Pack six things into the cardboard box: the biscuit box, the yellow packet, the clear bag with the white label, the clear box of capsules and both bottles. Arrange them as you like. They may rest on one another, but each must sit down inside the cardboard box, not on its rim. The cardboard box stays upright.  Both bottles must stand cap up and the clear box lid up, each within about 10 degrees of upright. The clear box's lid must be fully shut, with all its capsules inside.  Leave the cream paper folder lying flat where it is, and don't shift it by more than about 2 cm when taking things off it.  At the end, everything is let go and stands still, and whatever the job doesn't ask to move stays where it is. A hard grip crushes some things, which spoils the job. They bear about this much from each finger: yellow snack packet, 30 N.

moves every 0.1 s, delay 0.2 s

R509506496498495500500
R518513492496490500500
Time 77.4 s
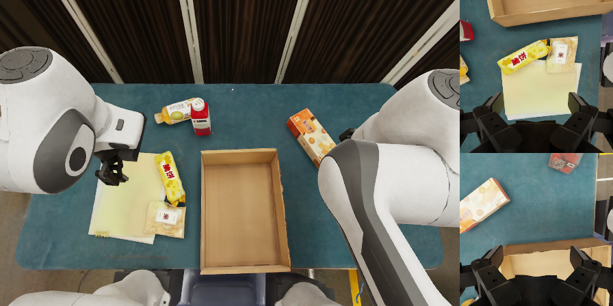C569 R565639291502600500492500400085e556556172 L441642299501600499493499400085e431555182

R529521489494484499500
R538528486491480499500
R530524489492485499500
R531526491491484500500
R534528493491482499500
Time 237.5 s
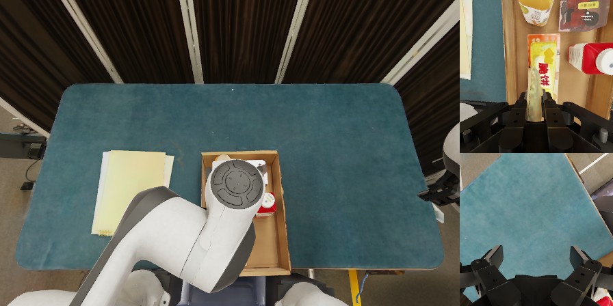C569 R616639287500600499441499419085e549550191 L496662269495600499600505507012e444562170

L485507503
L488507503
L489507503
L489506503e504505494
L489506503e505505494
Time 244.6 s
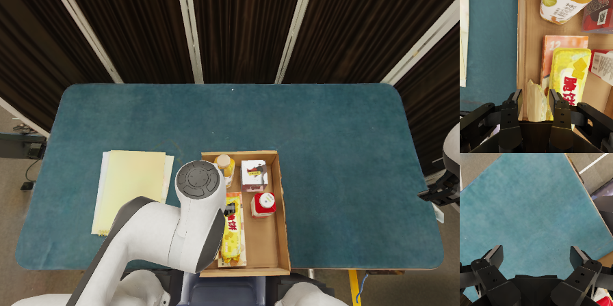C569 R616639287500600499441499419085e549550191 L486676271499600495599502510038e449562174

L443452495505501503522
L447457494505501502531
L452461494505501502519
L466472495505500502513e500539464
L478482495505500503500e503532472
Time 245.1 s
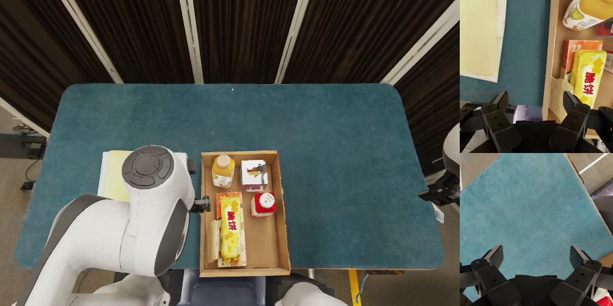C569 R616639287500600499441499419085e549550191 L469661272498600496600502509082e447571160

L486489495504500503500
L490493495503500503500
L492494495503500503500
L492494495503500503500
L493493496503500503500
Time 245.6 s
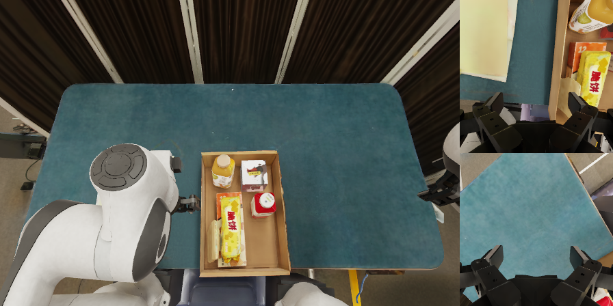C569 R616639287500600499441499419085e549550191 L465658271499600497600501510085e447576156

L494493498504500503500
L497494500504500502500
L499496500
hold
hold
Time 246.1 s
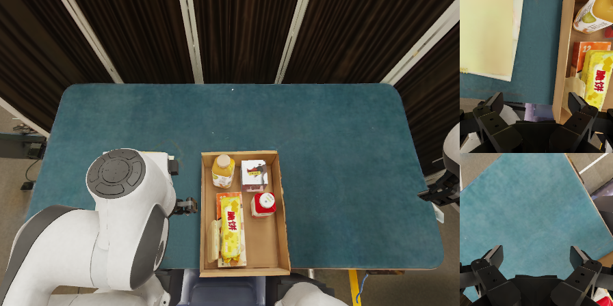C569 R616639287500600499441499419085e549550191 L463657270496600500599504509085e447579153

L502502500
L503502500
L503502500
L503501500
L502501501
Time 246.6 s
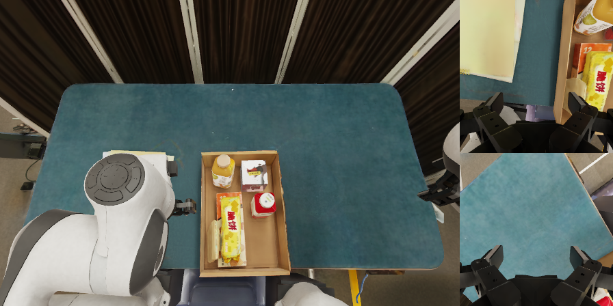C569 R616639287500600499441499419085e549550191 L463656270495600501599504509085e447581151

L502501501
L502501501
L502501501
L502501501
L502501501
L502501501
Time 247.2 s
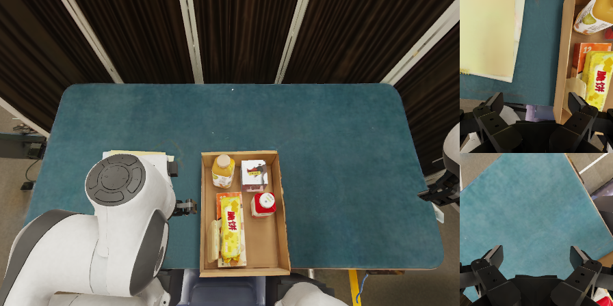C569 R616639287500600499441499419085e549550191 L463656270495600501599504510085e447581151

L502501501
L502500502
L501500502
L501499501
L501498501
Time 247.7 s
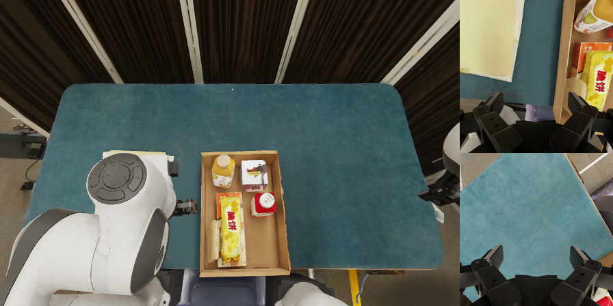C569 R616639287500600499441499419085e549550191 L463657270495600500599504510085e447580152

L501498501
L501497501
L501498500
hold
hold
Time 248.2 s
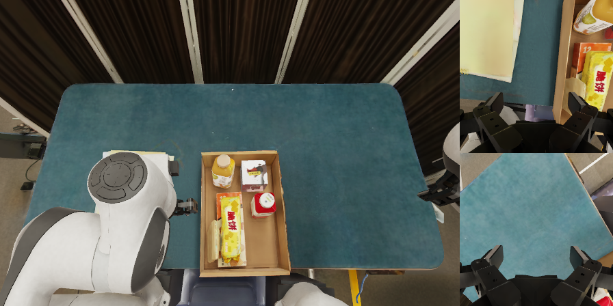C569 R616639287500600499441499419085e549550191 L463657270496600501599504509085e447580152

hold
hold
hold
hold
hold
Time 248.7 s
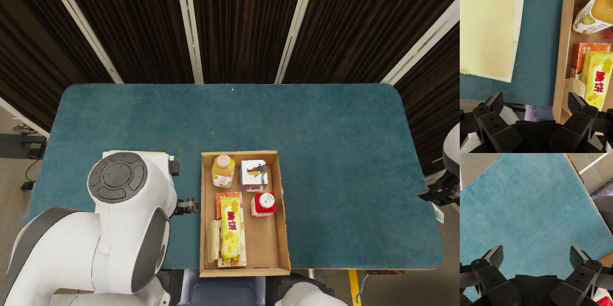C569 R616639287500600499441499419085e549550191 L463657270496600501599504509085e447580152

hold
hold
hold
hold
hold
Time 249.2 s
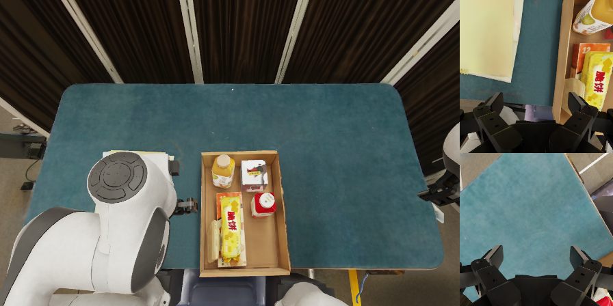C569 R616639287500600499441499419085e549550191 L463657270496600501599504510085e447580152

hold
hold
hold
hold
hold
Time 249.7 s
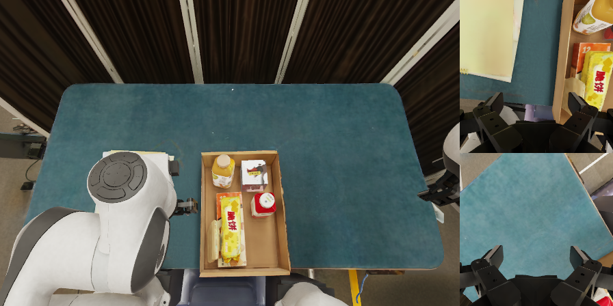C569 R616639287500600499441499419085e549550191 L463657270496600500599504510085e447580152

done
